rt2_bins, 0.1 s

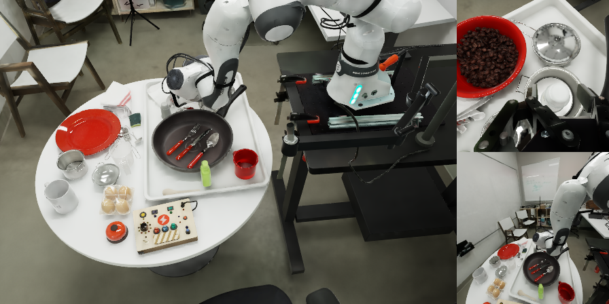R 471 -224 76, -33 -55 -77, -85 53 -1, 60. Camera 513 874 1072, -7 -63 -78, -99 12 -1

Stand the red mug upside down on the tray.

0 128 128 144 123 129 133 47
